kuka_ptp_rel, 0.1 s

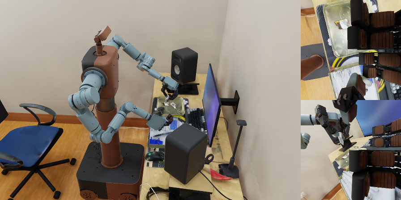R joints 115 -92 27 95 -28 -80 -33, 448 -109 174, 6 100 2, -54 2 84, 51, tips -73 -70 110, -83 -131 118, -61 -143 115, -14 -82 62, 5 -92 53. L joints -136 -86 -41 101 4 -77 132, 458 77 172, -39 -12 -91, 90 17 -41, 6, tips -70 86 96, -68 105 103, -41 102 93, -12 82 60, 8 92 54. Camera 495 -1561 1272, -9 82 -56, 99 10 0

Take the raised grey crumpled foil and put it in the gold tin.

R: PTP_REL {A1 -3.97, A2 -0.67, A3 1.03, A4 2.60, A5 -4.49, A6 -2.81, A7 4.91}
R: GRIP(80.8)
R: SET_thumb({thumb_x -0.5, thumb_y 3.1, thumb_z 2.1})
R: SET_index({index_x -4.5, index_y -8.7, index_z 0.5})
R: SET_middle({middle_x -4.2, middle_y -8.9, middle_z 0.1})
L: PTP_REL {A1 2.79, A2 6.60, A3 -0.51, A4 -2.77, A5 -5.32, A6 13.64, A7 -0.78}
L: GRIP(4.9)
